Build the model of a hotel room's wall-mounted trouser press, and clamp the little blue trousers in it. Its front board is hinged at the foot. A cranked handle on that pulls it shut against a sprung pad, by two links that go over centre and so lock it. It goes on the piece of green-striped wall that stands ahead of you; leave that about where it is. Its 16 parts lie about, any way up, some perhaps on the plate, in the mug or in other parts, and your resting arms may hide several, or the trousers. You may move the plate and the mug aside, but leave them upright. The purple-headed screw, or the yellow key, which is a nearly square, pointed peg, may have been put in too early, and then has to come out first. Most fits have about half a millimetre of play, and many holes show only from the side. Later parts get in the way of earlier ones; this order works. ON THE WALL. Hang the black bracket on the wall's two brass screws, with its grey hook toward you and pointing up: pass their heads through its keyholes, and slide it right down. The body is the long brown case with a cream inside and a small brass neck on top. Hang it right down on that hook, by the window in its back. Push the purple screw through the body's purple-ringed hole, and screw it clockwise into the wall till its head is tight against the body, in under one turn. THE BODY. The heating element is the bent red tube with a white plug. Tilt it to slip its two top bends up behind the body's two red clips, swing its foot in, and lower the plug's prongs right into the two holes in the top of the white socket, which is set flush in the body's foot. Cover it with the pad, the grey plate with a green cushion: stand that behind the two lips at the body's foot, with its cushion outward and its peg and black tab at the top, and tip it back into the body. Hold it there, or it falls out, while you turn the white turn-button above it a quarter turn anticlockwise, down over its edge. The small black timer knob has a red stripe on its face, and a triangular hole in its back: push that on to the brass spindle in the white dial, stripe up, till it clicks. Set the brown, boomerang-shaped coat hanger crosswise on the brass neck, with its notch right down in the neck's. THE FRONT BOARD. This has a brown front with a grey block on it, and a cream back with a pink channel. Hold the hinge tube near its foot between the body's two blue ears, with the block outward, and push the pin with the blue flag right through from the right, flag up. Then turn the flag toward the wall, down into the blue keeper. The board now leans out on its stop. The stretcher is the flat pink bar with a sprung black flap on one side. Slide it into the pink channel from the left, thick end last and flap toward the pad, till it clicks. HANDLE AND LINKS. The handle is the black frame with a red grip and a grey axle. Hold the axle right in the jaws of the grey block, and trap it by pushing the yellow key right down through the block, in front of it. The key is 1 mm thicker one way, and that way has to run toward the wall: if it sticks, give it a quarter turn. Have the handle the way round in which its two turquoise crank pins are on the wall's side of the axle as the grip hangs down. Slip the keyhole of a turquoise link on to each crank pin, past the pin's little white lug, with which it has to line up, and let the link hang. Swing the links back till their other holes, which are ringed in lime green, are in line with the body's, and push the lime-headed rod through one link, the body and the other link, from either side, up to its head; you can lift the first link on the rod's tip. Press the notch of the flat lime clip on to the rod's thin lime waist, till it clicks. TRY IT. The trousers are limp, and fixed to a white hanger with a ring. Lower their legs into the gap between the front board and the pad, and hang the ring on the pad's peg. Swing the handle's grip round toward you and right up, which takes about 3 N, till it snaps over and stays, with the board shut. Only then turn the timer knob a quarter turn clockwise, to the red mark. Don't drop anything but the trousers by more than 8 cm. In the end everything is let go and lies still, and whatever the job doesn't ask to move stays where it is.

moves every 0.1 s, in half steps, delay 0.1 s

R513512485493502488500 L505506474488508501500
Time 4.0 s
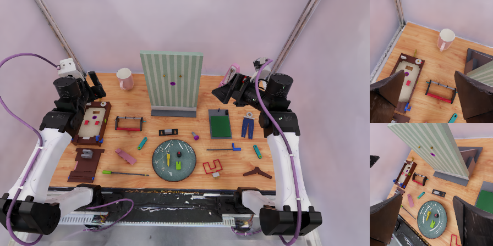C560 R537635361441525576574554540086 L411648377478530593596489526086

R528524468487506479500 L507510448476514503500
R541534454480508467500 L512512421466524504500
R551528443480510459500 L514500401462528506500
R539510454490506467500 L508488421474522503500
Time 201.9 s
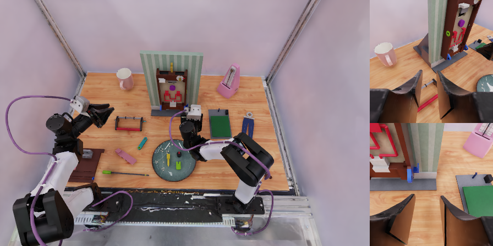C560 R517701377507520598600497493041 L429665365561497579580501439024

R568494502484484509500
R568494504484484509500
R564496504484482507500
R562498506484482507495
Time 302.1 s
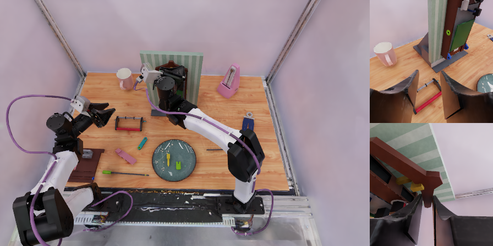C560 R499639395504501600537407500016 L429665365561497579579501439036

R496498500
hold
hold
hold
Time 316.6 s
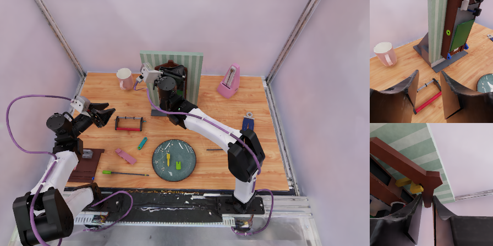C560 R498639396502500600538407499016 L429665365561497579579501439036

R500504500
R500504500
R500504500
R500504500
R500504500
R500508500496502500490
R500512500
R500514500494502500490
R500518500492500498490
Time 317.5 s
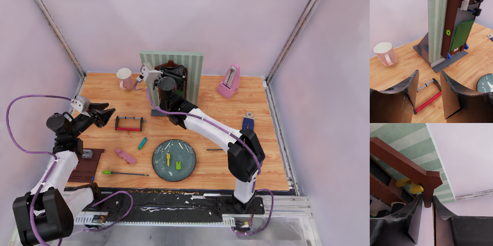C560 R498639396502500600539408499016 L429665365561497579579501439036

R500522500492500496490
R500524500490500495490
R500524500490500493490
R500524500490500493490
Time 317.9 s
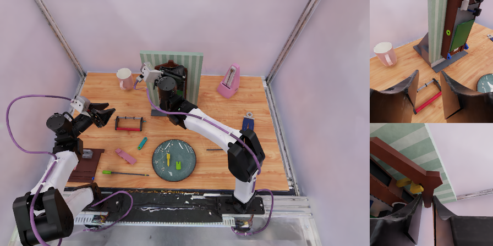C560 R498639396502500600541409499016 L429665365561497579579501439036

R500524500489500491490
R500522500489500491490
R500522500489500491490
R500522500489500491490
R498522500489500491490
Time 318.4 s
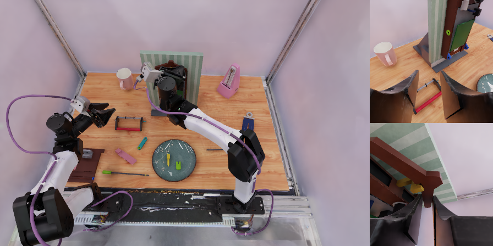C560 R498639395502500600542409499016 L429665365561497579579501439036

R500522500489500491490
R500514498491500490490
R500506498495500488490
R500498498497500488490
R500492498499500488490
R500492498499500490490
R500494498500500492490
R500494498500500492490
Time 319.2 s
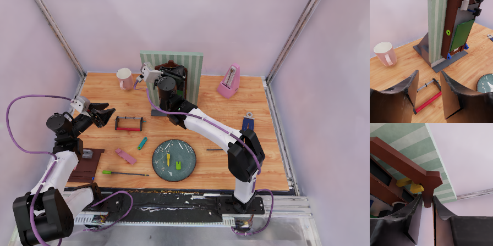C560 R498639395502500600541409499016 L429665365561497579579501439036

R500494498500500494490
R500494498500500494490
R500494498500500494490
R500494498500500494490
R500494498500500494490
R504498500500500494490
R508502502500500494490
R506502502500500494490
R506502502500500494490
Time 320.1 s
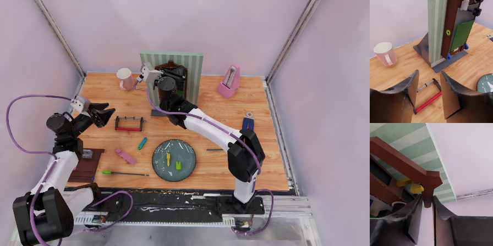C560 R498639395502500600540408499016 L429665365561497579579501439036

R506500502500500494490
R506500502
R506500502
R506500502
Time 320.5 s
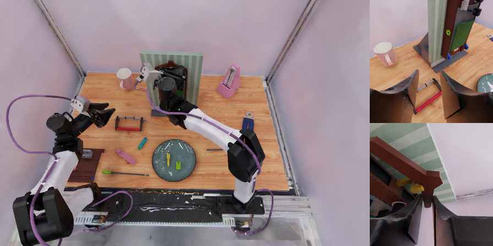C560 R498639395502500600539408499016 L429665365561497579579501439036

R506500502
R506500502
R506500500
R504500500
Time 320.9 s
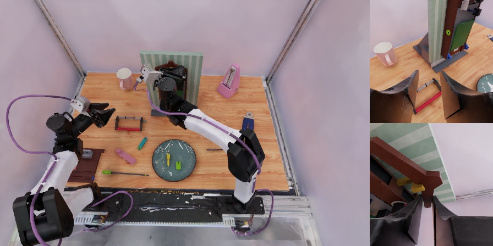C560 R498639395502500600538408499016 L429665365561497579579501439036

R504498500
R502500500498500500490
R502504500496500500490
R502508500
R502512500494500500490
R502514500492500500490
R502518500490500501490
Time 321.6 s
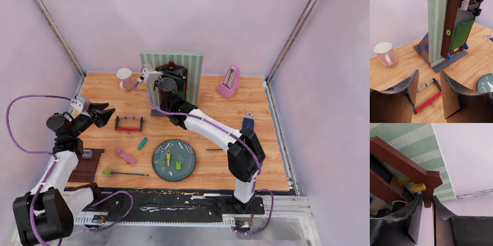C560 R499640395502500600538407500016 L429665365561497579579501439036

R502518500490500501490
R502516500492502500490
R500510500
R502508500
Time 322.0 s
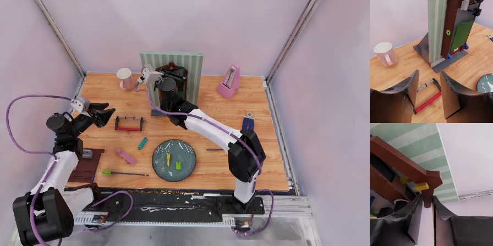C560 R499641395502502600538408501016 L429665365561497579579501439036

R502508500
R502508500
R502508500
R502508500
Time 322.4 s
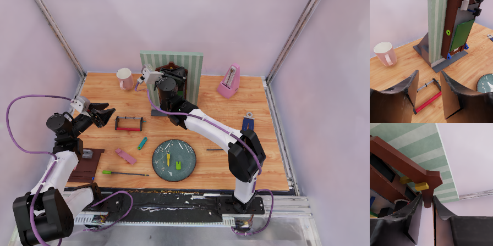C560 R499641395502502600539408501016 L429665365561497579579501439036

R500506500
R498504500498500498490
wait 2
R498502498498500498521
R498500498500500500521
R498500498500500500519
R496492500
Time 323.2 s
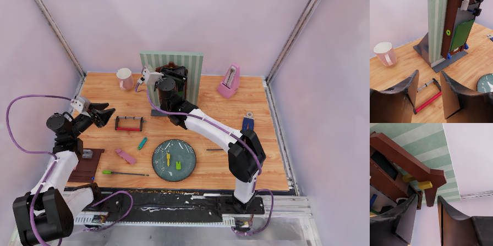C560 R499642395502504600537407503034 L429665365561497579579501439036

R496490500504498504500
R496490500504498504500
R496490500504498504500
R496490500504500504500
R496490500504500504500
R496490500
R496490500
R498492500
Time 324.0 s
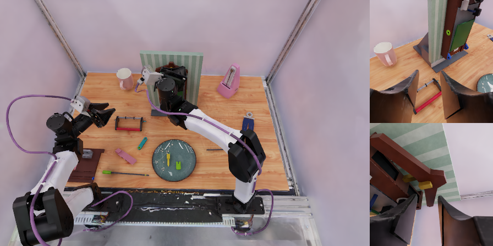C560 R499642395502504600537407503035 L429665365561497579579501439036

R500494502
R500496502
hold
hold
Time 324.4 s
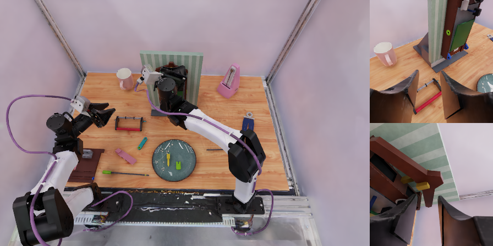C560 R499641395501503600539408502035 L429665365561497579579501439036

hold
R499500482 L528510494500506502500
R496500464 L555520489498510504500
R497500454 L579530485494516506500
R501500450 L585538483493516510500
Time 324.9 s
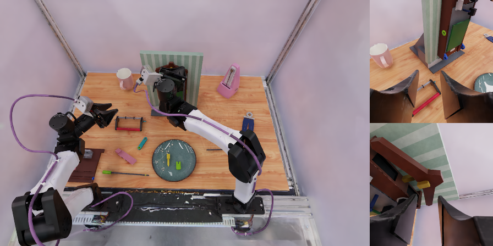C560 R497641393502503600539408502035 L434666364565498576576501435036

R509498455 L577540486493512510500
R517500453498500504500 L573540488493510512500
R521506449498498504500 L573540488493510512500
R523508443496496506500 L576544490491510515500
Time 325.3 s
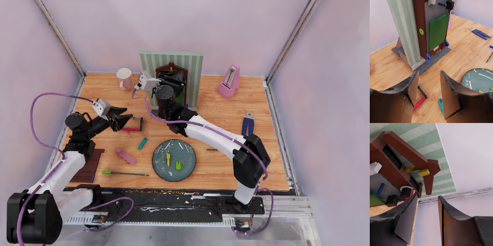C560 R497640386501502600539408502035 L449670360574502567567502426036

R535510442495494514500 L576546492491510515500
R545512441493492522500 L576542494491510515500
R555520443490490527500 L576532498495510514500
R538522460491490521500 L550514505499506510500
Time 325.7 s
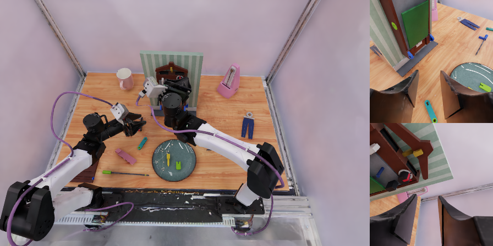C560 R503639377498502600545411503035 L463677356580511559559501419036

R532530472489486519500 L552506505501506510500
R531540482487484519500 L558506503501508510500
R541552482483480519500 L576510500501512510500
R531542488485484515500 L560508499500510508500
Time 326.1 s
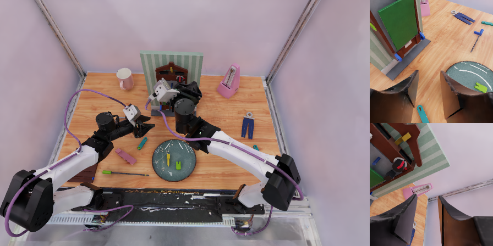C560 R509638371493502600555417506035 L472681355583516553554502416036

R538536492485484519500 L556508501500510508500
R534538494485482521500 L560506501500510508500
R542552494483480521500 L580506499501514510500
R532548496485484515500 L564506496500512508500
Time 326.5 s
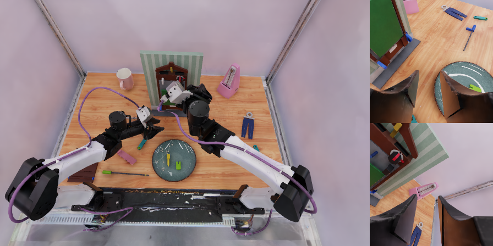C560 R517638369488503599564424511035 L482684353586521546547502412036

R526542495485480519500 L560510499500510508500
R524544497483478519500 L564510498500510508500
R536554496481476521500 L582512495499516510500
R528548498483482517500 L566508494500512508500
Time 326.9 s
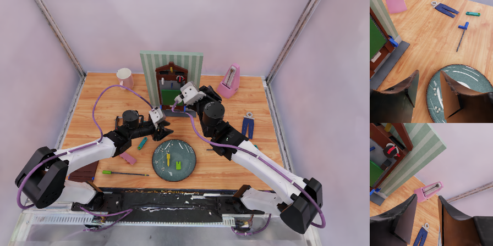C560 R524639368481503598571431516035 L493687352588526539540501408036

R522546497483480519500 L562510496498512508500
R520548497481476519500 L564512496498512508500
R530556498479474523500 L584514495499516510500
R526550499481480517500 L566512492500514508500
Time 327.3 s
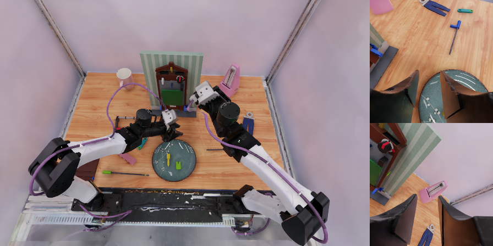C560 R531640368476503597577440521035 L503689350590531531533501405036

R518546495483478519500 L562518490498512508500
R516548495481474521500 L564518492498512508500
R528554496479472525500 L584520491498516508500
R524548497481480521500 L566516492500514506500
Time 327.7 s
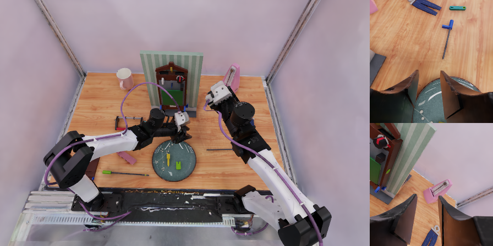C560 R538641368470503595581448527035 L514693348591535524525500403036

R514544493481476523500 L562522490498514508494
R510546491481472523500 L564522490498514508494
R526548493482472527500 L584522489498516508495
R522544495483478523500 L565518488498514506500
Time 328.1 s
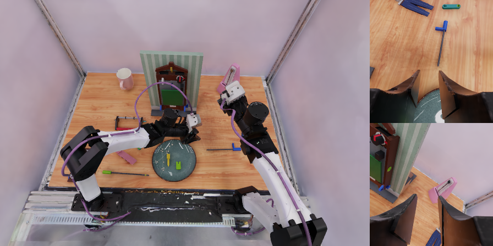C560 R545643368464503593584458534035 L524697347591539517519499402031

R513536489485474525500 L561528482496514508500
R511530489488470527500 L561530486496514508500
R527532488486470531500 L579532487498516506500
R537534488486474533500 L585542485496518506500
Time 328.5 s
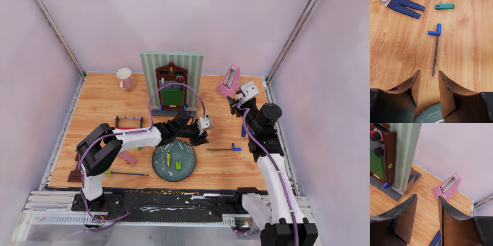C560 R552645368459502591586468540035 L534701346590542511513497401030

R525536487484470533500 L577546478496518508500
R515536487484470529500 L565540482496516506500
R511534487486472527500 L551530487498512504500
R501530488487476521500 L533516488498510502500
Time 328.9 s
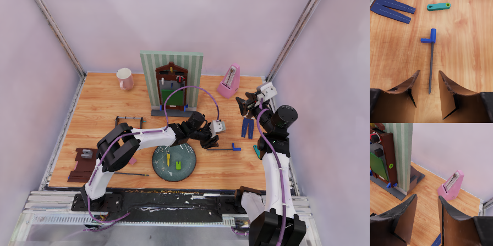C560 R559646367453499588586480546035 L546708344589546504507496400030

R503532488487480519500 L529514490500508502500
R507532490487482519500 L526512491500508500500
R516534491485484519500 L527512490500508500500
R518538491483486517500 L526514491500508500500
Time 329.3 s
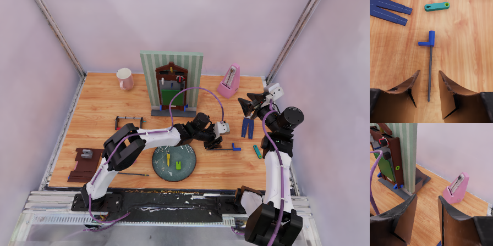C560 R561646366447495585584486552035 L549711343588547502505495400030

R514536491485486517500 L524512491500508500500
R511536489485488515500 L524510491500506500500
R512536491485488517500 L524508491500506498500
R512538491485490515500 L522508491500506498500
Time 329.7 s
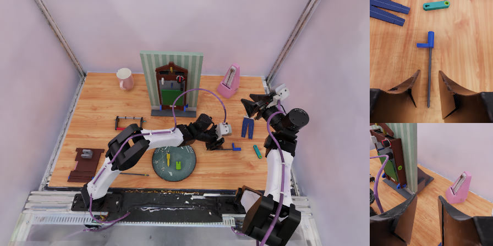C560 R564647365444494582583490556035 L552714343588548501504495400030

R508536494485492513500 L518506491500506498500
R506536496485494511500 L514500493
R502534498486494509500 L512496495
R504536498486496509500 L512492495
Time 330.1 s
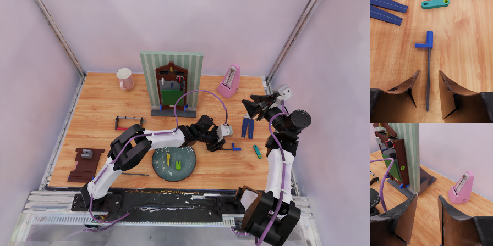C560 R564647364442493581581492558035 L552715343588548500504494400030

R506536500486498509500 L512492495
R506536500484498509500 L512494493
R506534500486498509500 L510496493
R502524500490498507500 L506498494
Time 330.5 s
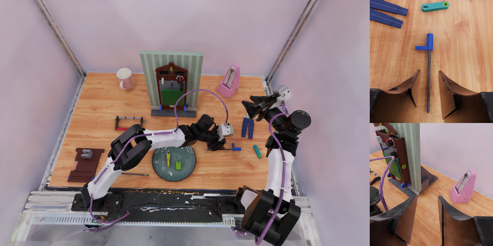C560 R565649364441494581581495559035 L553714343588547500503494400030

R500516498492500504500 L504502496
R500504498
hold
hold
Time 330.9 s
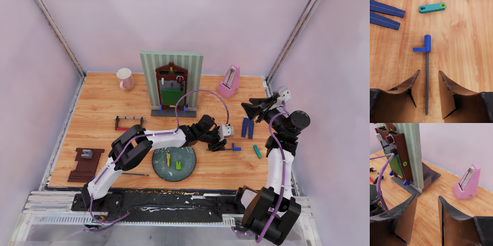C560 R565652364441496580580500559035 L554715342588547498501494400030

R500496500
R500494500
R500494500
R500492500
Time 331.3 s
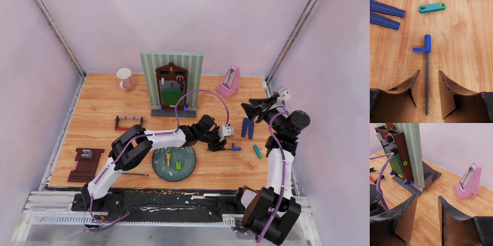C560 R565652364441497580580501559035 L554715342588547498501494400030

R500492500
R500492500
R500492502
R502494502
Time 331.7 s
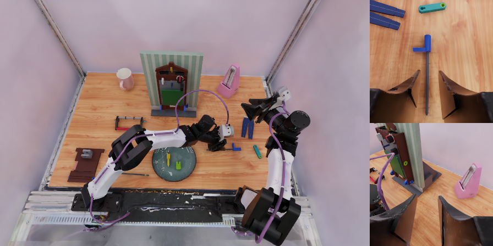C560 R565652364441496580580501559035 L554715342588547498501494400030

R502496502
R502494502
R500496502
R500496502
R502496502
R502496502 L512516503
R502496502 L522530505
R500496502 L522532505
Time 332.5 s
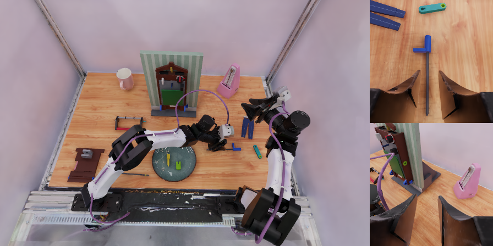C560 R565652364441496581581500559035 L555715342588547498501495400030

R500496500 L520540501
R500496500 L520532501
R500496500 L524520505502496498500
R500496500 L524514507
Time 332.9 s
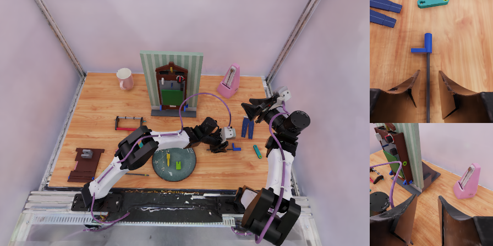C560 R565652364441496581581500559035 L558722342587548497500494400030

L516508505
L514506505
L514508507
L516510507
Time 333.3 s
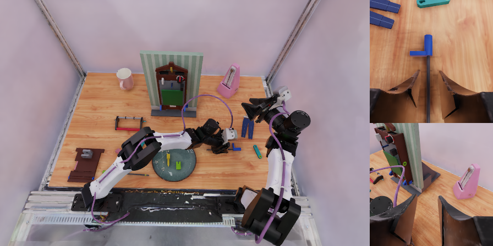C560 R565651364441496581581500559035 L560724342587549498500494400030

L516514505
L514514503
L512506503
L506506502
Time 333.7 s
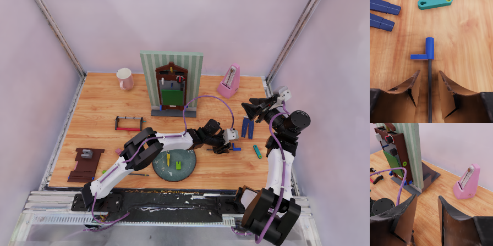C560 R565651364441496581581500559035 L562725343588548498500495400030

L502506502
L502506502
L502506502
L502506502
L500506500
